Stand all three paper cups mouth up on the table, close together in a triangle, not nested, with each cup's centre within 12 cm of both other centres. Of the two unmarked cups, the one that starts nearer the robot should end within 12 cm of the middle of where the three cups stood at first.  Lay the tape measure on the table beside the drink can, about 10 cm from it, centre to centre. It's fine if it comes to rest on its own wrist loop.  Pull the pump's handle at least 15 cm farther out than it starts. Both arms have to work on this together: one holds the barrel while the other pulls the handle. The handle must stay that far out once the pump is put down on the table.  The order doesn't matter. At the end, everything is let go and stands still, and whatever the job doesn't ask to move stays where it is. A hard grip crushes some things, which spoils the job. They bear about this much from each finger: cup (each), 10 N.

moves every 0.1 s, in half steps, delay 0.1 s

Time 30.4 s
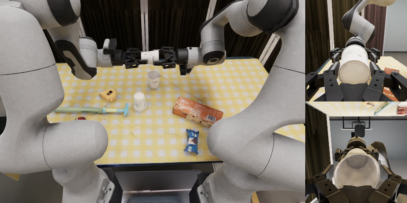C550 R496632431400500498502499400085e579546351 L491632431600500503503500400056e431541353

R500500500500500500484
R500500500500500500487
hold
L498500500500500500529
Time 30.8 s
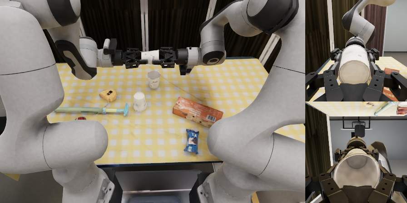C550 R496632431400500498502499400069e579546351 L491632431600500503503500400056e431541353

L498500500500500500529
R500504498500500496500 L490500501500500500525
R502506496499502492500 L482500500500500500517
R503510490496504482500 L460500498500502500509
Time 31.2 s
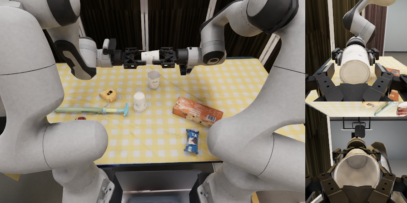C550 R497633431400502499501499400069e578544350 L489633432600500503503500400085e430541353

R505512486494506476500 L443498497
R506518481491508469500 L434498498
R506522481491510465500 L438500498
R508524479490510461500 L460502498
